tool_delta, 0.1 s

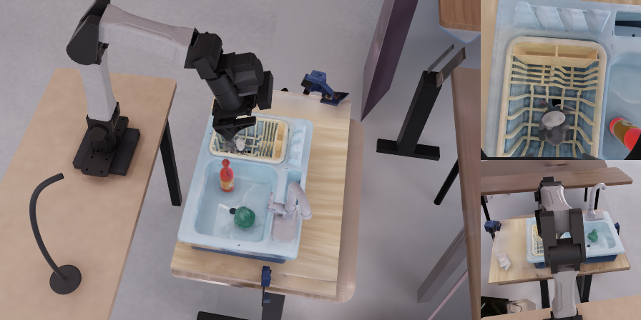R -33 1009 816, 34 94 -2, -10 1 -100, 53. Camera 1109, 0 81 58, 100 0 0

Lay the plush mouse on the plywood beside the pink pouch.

R499492504498502501501
